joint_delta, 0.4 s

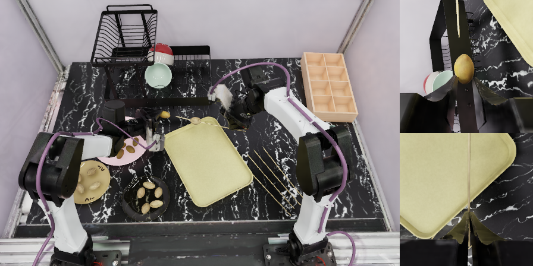R joints 15 108 87 -48 -29 -51, 383 -137 130, 18 55 -82, 95 -31 1, 2. L joints -14 111 53 29 43 93, 456 100 105, 46 -82 -34, -41 15 -90, 20. Camera -151 -25 956, 53 -1 -85, -4 -100 -1

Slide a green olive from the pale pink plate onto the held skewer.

R500500500500500500498 L494499497518519501498
